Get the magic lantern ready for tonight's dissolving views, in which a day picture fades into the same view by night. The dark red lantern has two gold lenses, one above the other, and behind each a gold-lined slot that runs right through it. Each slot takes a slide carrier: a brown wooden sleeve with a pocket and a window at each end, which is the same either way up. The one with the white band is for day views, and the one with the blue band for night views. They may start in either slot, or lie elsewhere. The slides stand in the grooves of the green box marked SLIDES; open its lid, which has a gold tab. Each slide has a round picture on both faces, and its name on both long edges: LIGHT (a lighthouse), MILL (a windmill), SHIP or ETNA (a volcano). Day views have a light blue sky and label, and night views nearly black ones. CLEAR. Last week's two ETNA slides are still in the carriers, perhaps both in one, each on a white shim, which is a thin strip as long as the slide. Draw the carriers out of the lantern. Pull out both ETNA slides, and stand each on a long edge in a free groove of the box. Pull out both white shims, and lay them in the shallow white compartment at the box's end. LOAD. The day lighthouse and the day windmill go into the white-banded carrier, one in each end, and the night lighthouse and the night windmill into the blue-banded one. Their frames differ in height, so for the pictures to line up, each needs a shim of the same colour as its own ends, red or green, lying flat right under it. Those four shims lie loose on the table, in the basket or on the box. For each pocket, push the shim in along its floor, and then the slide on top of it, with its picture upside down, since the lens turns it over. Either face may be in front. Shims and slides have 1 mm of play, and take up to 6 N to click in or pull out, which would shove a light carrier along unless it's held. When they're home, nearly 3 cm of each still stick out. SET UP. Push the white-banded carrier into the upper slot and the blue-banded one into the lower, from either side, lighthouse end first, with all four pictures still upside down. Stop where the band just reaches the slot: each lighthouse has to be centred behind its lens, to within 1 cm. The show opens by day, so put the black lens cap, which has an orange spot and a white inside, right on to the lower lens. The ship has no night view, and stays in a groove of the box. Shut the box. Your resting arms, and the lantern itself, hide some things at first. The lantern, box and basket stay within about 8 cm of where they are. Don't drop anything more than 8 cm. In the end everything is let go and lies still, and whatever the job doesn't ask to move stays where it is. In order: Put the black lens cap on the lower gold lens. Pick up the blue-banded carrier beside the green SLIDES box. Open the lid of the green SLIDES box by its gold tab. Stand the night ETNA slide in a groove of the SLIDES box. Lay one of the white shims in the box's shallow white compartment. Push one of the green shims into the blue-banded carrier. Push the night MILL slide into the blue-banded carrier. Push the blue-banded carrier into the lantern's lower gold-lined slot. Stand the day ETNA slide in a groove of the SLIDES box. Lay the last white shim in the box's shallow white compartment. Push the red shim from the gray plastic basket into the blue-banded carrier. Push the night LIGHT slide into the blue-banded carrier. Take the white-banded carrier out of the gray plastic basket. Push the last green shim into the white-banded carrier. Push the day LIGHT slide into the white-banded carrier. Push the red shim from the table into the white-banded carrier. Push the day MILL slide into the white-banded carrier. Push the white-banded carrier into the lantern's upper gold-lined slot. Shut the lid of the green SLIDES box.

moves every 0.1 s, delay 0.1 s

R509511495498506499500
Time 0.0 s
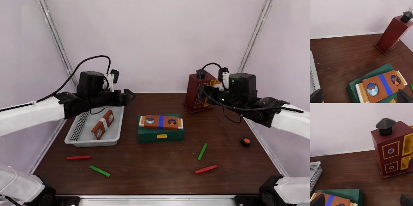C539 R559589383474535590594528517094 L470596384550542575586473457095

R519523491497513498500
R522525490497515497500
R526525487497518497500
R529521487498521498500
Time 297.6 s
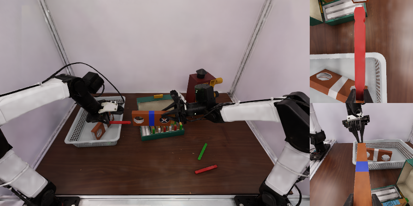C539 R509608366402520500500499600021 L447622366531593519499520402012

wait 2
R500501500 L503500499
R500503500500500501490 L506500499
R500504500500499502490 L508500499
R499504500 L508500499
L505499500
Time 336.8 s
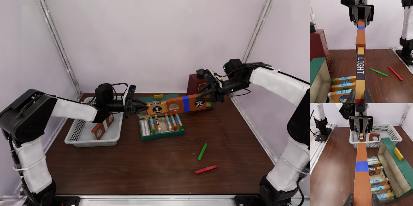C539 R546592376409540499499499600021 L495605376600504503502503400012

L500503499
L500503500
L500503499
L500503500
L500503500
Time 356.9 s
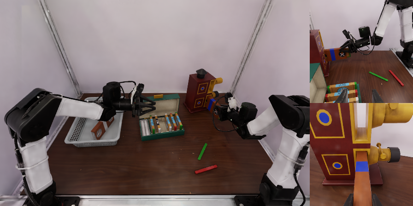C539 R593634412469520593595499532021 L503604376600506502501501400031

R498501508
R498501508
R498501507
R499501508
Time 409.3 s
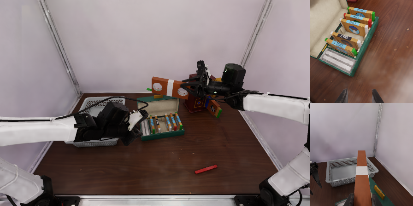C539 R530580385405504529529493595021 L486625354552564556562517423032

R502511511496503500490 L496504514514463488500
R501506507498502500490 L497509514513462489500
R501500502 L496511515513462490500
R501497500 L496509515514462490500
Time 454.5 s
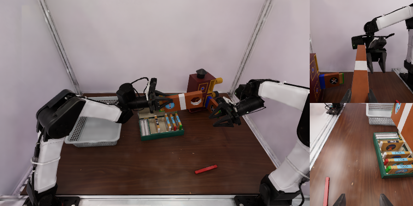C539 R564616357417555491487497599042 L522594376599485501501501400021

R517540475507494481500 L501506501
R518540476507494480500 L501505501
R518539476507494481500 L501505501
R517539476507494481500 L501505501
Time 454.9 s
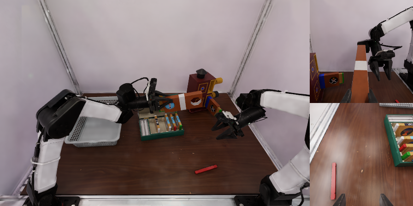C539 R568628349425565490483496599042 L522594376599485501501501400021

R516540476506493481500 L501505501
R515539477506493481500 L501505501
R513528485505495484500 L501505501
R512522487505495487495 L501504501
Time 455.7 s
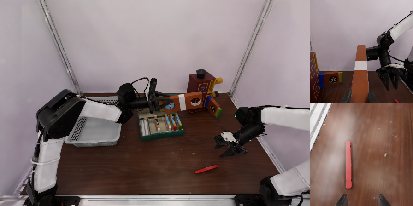C539 R571643338438577487476497597037 L522595376599486501501500400021

R508511489501497492500 L500502501
R507510490501497492500 L501502501
R507509491500497492500 L501502501
R507509490500497492500 L501502501
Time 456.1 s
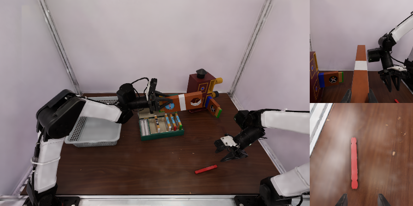C539 R571646335440579486474497597037 L522595376599486501501500400021

R507509489500498492500 L500502501
R507507491500498493500
R507504494500498493500
R507503497500499494500
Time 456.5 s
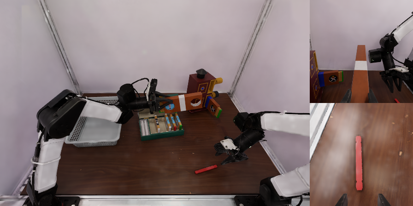C539 R572647333441579485473497596037 L522596377599486501501500400021

R507503497500499494500
R506503497500499494500
R506503497500499494500
R505502497500499495500
R504501497500500496500
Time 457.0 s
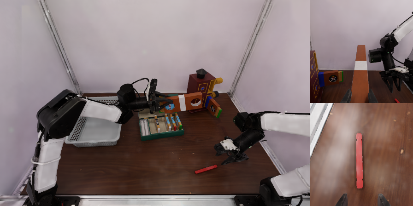C539 R573648334444581486472497596037 L522596377599486501501500400021

R503500497
R501500497
R500500497
R500500497
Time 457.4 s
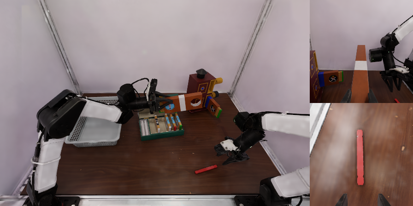C539 R573648333446583486472498596037 L522596377599486501501500400021

hold
hold
hold
hold
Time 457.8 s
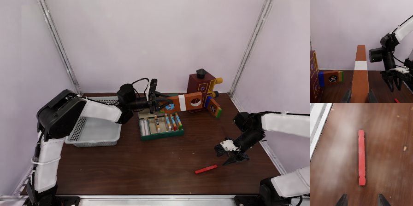C539 R573648333446583485472499596037 L522596377599486501501500400021

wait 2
R492508504501501501500
R487515506503501502500
R484518508504502502500
R486518508504501502500
R488516509503501503500
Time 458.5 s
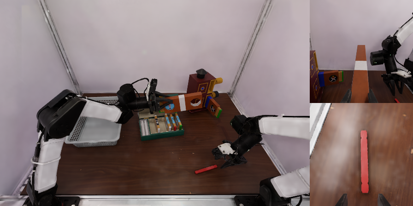C539 R571652331446583486472499596037 L522596377599486501501500400021

R489514507503500503500
R491511506502500503500
R492508505502500502500
R494507504501500502500
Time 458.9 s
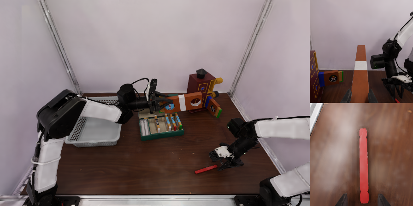C539 R569656331446583486472498596037 L522596377599486501501500400021

R495508501
R496509499499500502500
R496508500
R496505502
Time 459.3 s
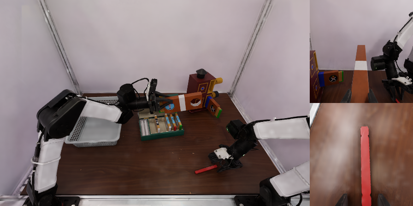C539 R570659330447583485472500596037 L522596377599486501501500400021

R495502504
R495501504
R495501504
R495501503
R496501503
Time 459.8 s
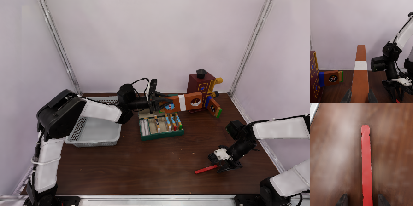C539 R569659330446583485472500596037 L522596377599486501501500400021

R497501502
hold
hold
hold
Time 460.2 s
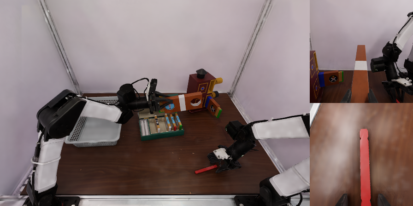C539 R568659330444582484472499596037 L522596377599486501501500400021

hold
hold
R502501501500499499464
R502501501500499499464
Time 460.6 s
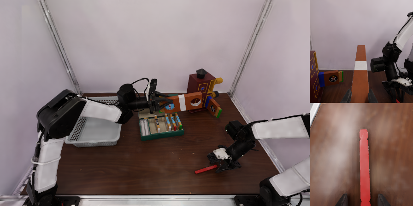C539 R568659330444581484472499596020 L522596377599486501501500400021

R502501501500499498481
R503501501500500498490
R503501501501500498490
R503501501500500498490
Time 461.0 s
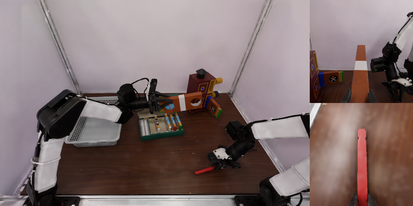C539 R568659330444581484472500596011 L522596377599486501501500400021

R504488497498500497490 L488504492501501502490
R505476492495501497490 L476508485502501504490
R505467491494502496490 L467510479503502505490
R498459503497504498490 L463499476505502505490
R491457513498507499490 L463488474508503503490
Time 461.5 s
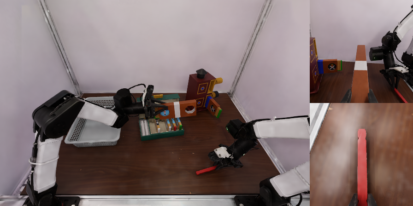C539 R568653330445582483473502596011 L514605374600493502502494400021

R486458520499509499490 L464489473508503503490
R490469515499508499490 L475493478506503503490
R487469517499509499490 L475502479504503505490
R484469519498510499490 L473507478503503506490
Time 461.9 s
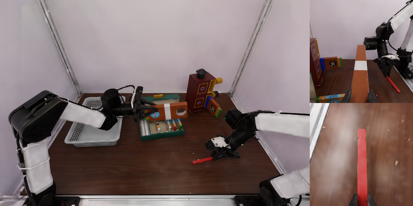C539 R564645335444582486479502598011 L505602369600494502502499400021

R479464526499511499490 L466510475502503507490
R476463530499512499490 L462508474502503507490
R477465529498513499490 L462507473502504507490
R478467528498513499490 L464510471502504507490
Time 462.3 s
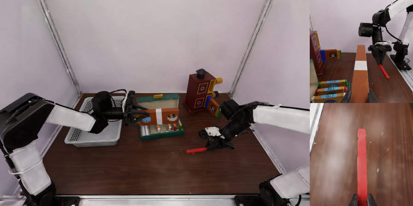C539 R556636343443582491487501599011 L493606364600501503503499400021

R478466528499512499490 L464510473502504506490
R477466529500512499490 L465509474501503506490
R478466529500511499490 L466507477501502505490
R485474521500509499490 L476505480501502504490
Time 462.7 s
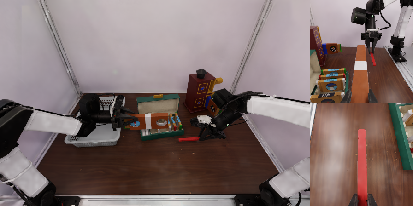C539 R548628351443582496495502600011 L482607360600505505505500400021

R485480516500507500490 L488504484501504503490
R485485510501505500490 L497506487500505502490
R482485510502504500490 L499507489499505502490
R482483512504503501490 L499505490499504501490
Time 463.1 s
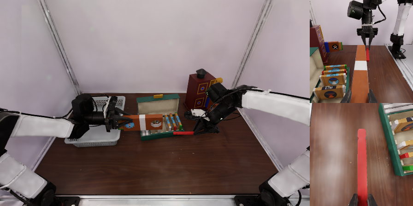C539 R543625353444582496499504600012 L479607358600506506506502400021

R485483514505503502490 L499505490499504501490
R487484513505502502490 L499505491499504501490
R488486510505501502490 L500502493499503501490
R488486509505500502490 L500499496
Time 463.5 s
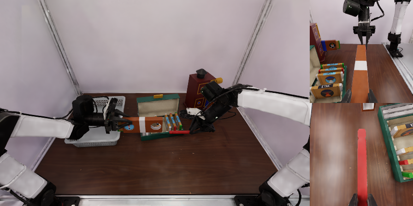C539 R540624354444582496500504600012 L479609356600508503503501400021

R488486508505500502490 L500498498
R488486509505500502490 L500498499
R489486509505500502490
R491486509506500502490
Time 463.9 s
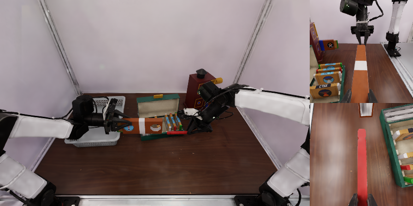C539 R537624354444582495498505600012 L479608355600508502502501400021

R494486510506501502490
R496486510506501502490
R497486510505501502490
R497486510505501502490
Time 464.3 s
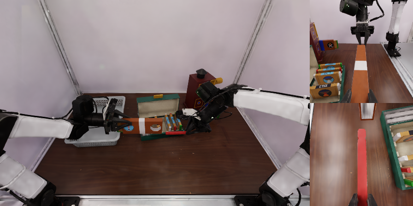C539 R536625354444583495498504600012 L479608355600508502502501400021

R497486510505501502490
R497488509504501502490
R499493505503501501490
R500497503
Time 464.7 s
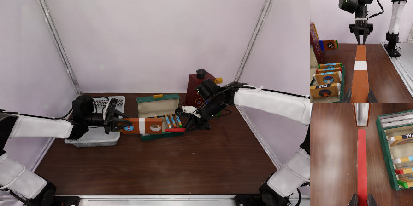C539 R535622356442582499498501600012 L479608355600508502502501400021

R501498501
R501498501
R501498500
R501498500
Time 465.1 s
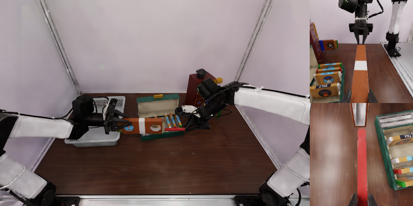C539 R535622356443582499499500600012 L479608355600508502502501400021

hold
hold
hold
hold
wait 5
